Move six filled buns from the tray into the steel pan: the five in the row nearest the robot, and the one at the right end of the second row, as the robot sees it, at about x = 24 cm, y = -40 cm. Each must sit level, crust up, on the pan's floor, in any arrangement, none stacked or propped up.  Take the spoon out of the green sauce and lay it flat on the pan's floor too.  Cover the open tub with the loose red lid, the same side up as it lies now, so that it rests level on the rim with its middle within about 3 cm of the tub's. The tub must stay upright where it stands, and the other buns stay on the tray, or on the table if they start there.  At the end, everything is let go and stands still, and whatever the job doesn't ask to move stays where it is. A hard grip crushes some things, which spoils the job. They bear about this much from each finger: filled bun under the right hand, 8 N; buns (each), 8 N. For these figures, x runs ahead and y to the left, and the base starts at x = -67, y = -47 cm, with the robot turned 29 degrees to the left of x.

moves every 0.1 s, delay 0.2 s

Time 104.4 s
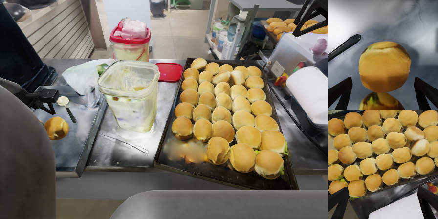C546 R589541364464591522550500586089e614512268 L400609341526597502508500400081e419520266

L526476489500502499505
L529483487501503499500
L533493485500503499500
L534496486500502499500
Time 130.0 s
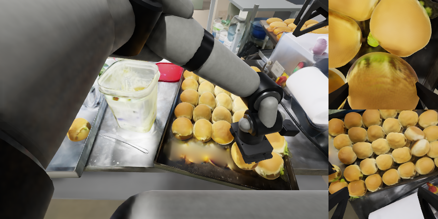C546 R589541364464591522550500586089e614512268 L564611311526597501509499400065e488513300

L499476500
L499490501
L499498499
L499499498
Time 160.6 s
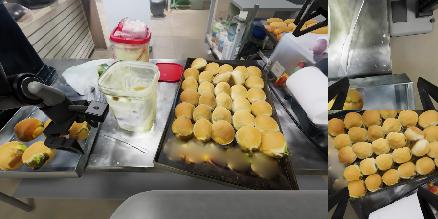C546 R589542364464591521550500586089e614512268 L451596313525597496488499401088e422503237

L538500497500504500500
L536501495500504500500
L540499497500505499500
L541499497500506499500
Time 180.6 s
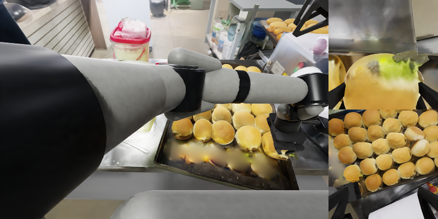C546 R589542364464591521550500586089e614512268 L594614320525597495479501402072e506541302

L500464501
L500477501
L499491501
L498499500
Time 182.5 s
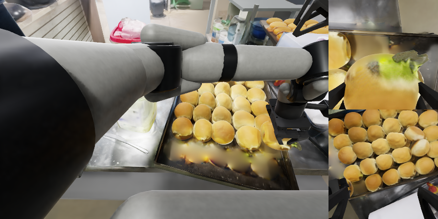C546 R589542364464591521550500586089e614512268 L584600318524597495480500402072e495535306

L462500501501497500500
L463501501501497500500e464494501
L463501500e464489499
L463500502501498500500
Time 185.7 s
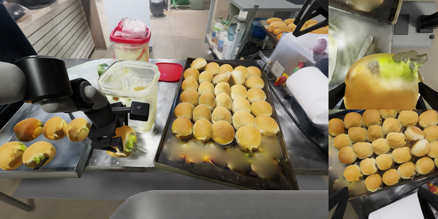C546 R589542364464591521550500586089e614512268 L471598313526596498500498400072e420506246

L461501501500498500500
L461502501
L461502501500498501500
L462502500500498501500
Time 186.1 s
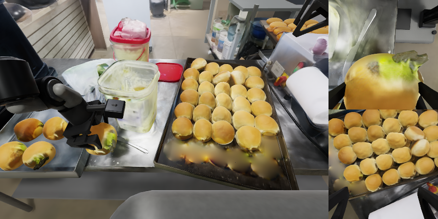C546 R589542364464591521550500586089e614512268 L457597314526596500503499400072e420505239

L462501500500498500500
L461500502500498500500
L461501502
L462503501500498501500
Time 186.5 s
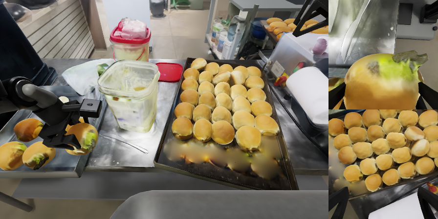C546 R589542364464591521550500586089e614512268 L443598315527596500506499400072e420505236

L466511500
L469519499
L481529499
L492531500
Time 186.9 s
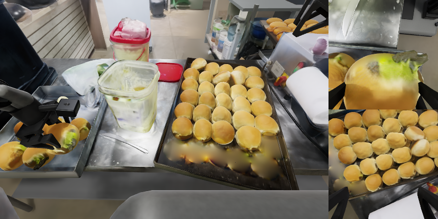C546 R589542364464591521550500586089e614512268 L428600315526596501509499400072e420506237

L500523500
L501519499
L498518499
L498519498
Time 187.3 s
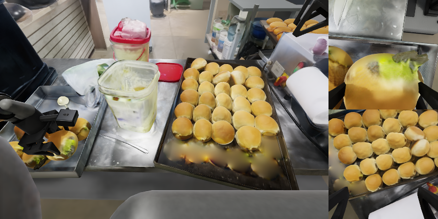C546 R589542364464591521550500586089e614512268 L425609316526596501509499400072e418508242

L500517497
L500512497
L499509497
L499509497
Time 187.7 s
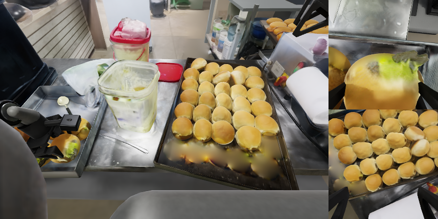C546 R589542364464591521550500586089e614512268 L425614316526597502509499400072e418510245

L499511497
L499511497
L499511497
L500508497
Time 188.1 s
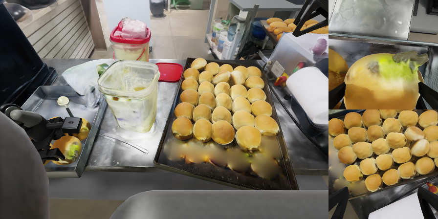C546 R589542364464591521550500586089e614512268 L425617316526597502509499400072e417511247

L500505497500500500517
L499503497500500500517
L499503497500500500511
L499503497
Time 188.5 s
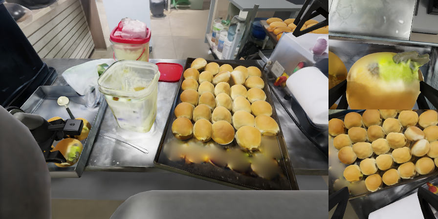C546 R589542364464591521550500586089e614512268 L425619317526597502509499400082e417512248

L500503497
L499502497
hold
hold
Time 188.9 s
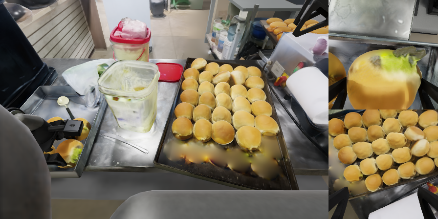C546 R589542364464591521550500586089e614512268 L425619316526597502509499400088e417512248

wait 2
R492506503 L500489500
R484512506500499501500 L500478500
R475520509500497501490 L499467500
R470526509499496501490 L501460503
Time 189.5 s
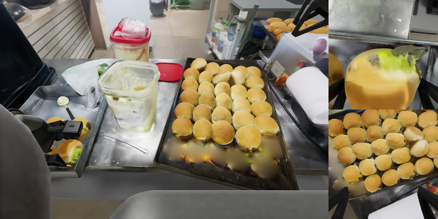C546 R588542365464591523551499586089e614512269 L424618315526597501509499400088e417511247

R469528510499496501488 L499458504
R470527510499497501495 L497458505
R471526510499497501491 L492459509501500499500
R471526510499496501494 L489460510501501497500
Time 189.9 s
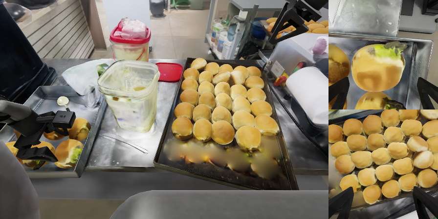C546 R578550369462590521547499588075e612516274 L424606314526597500508498400088e419507240

R471526510500497501491 L485464511502503496500
R472526511500497500494 L479466512502502496500
R473526510499497500491 L479469512501502496500
R471525511499497501494 L480471512501502495500
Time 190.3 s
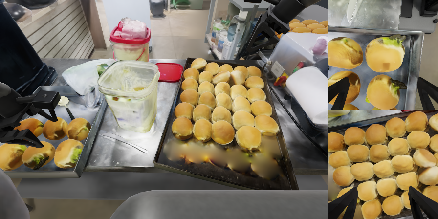C546 R566558373460589519542499591064e609522281 L419592317529596500505498400088e419505237

R474525512500498501491 L492483508500502496500
R474526511500498500494 L499495503
R473527510500497500491 L504498501
R472526511500497500494 L504498501
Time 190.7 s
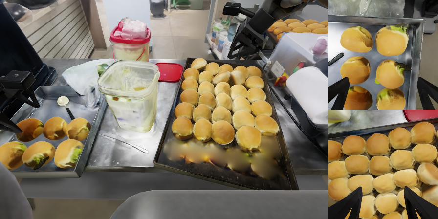C546 R555567378458589518538499593052e605528288 L411583321533594501505500400088e419505239

R473526511500497501491 L504497501
R471526511500496501494 L503497502
R472526510500497501491 L503497502
R472525510500497500494 L502497502
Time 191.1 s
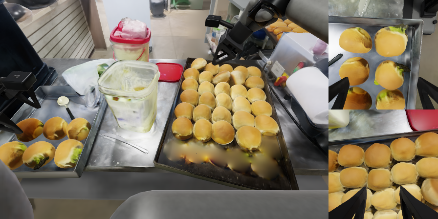C546 R545576382457589516534499594041e599534294 L411584321533594500504499400088e419505240

R482516506 L501498501
R484514506500498500494
R485514508500498500494
R484516507
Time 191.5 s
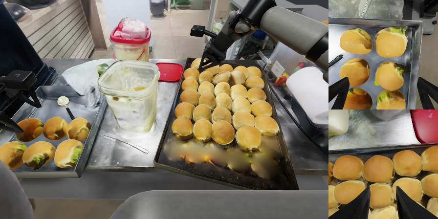C546 R536584385456588514531500595032e592538299 L412583321534594500504499400088e419505240

R487512502500498501500
R491509503501498501494
R493509504500499500494
R494510504
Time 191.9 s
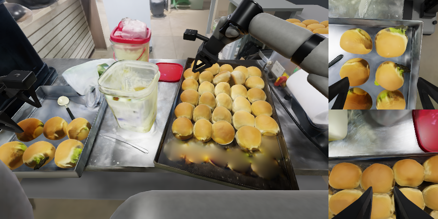C546 R530587387454588513528500596026e588541301 L412583321534594500504499400088e419505240

R492507502
R493507502
R495508503
R495509502501499500500
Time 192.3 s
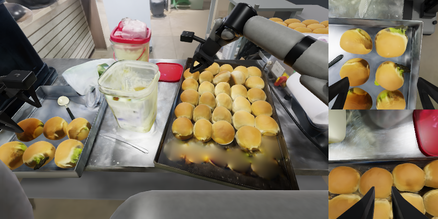C546 R528589389454588513528500596021e586542303 L412583321534594500504499400088e419505240

R495508502
R498506501
R499504500
R501503500
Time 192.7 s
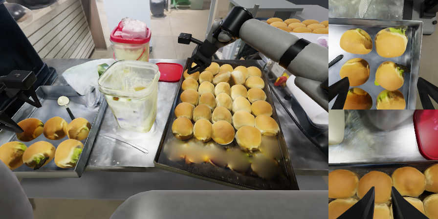C546 R526591390454588513527500596021e584543303 L412583321534594500504499400088e419505240

R501503500
R501503500
R501503500
R501503500
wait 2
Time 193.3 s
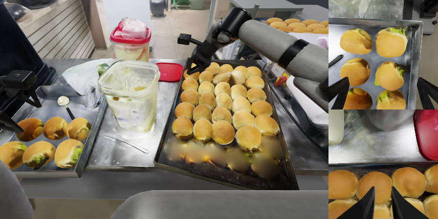C546 R526592390454588513527500596021e584543303 L412583321534594500504499400088e419505240

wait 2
B505499503
B510498507
B515498510
B518497511
B518497511
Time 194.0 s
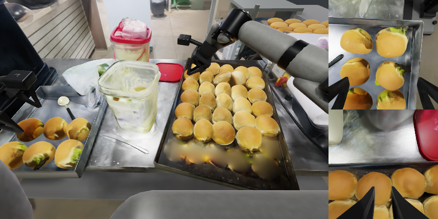C546 R525592390454588513527500596021e584543304 L412583321534594501504499400088e419505240

B518497511
B518498511
B518498511
B519498511
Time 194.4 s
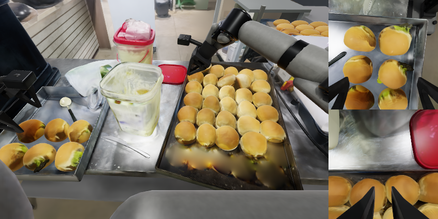C546 R524591390454588513527500596021e583542304 L410582320534594501504499400088e418504239

B519497511
B519497512
B519497512
B518497512
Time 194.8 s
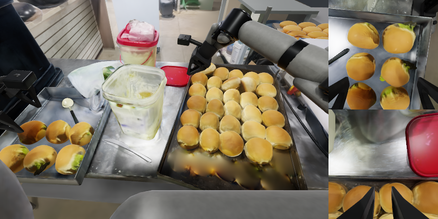C545 R523592391454588513527500596021e582543305 L409583322534594501504499400088e417505241

B518497511
B518498511
B518498511
B519498512
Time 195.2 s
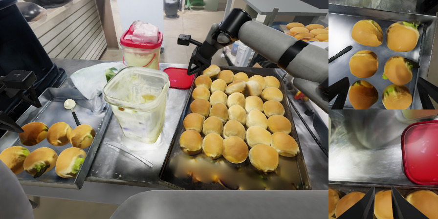C546 R524589390454588513527500596021e582540304 L410580321534594501504499400088e418502239

B519497512
B519497512
B518497511
B518497511
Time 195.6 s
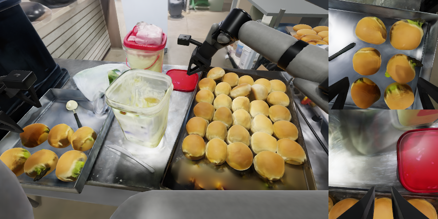C545 R523593397454588513527500596021e582544311 L409584329534594500504499400088e417506247

B518497511
B518497511
B514498508
B509498505
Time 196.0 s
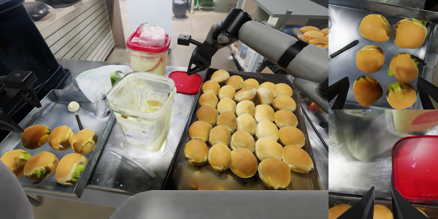C546 R523592389454588513527500596021e581543302 L408583321534594500504499400088e415505239

hold
hold
hold
hold
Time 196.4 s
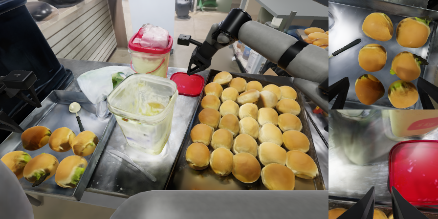C546 R525593388454588513527500596021e584544302 L411584319534594501504499400088e419506238

R498511504
R496522508499499500500
R494531509
R492531509499498500500
R491529508
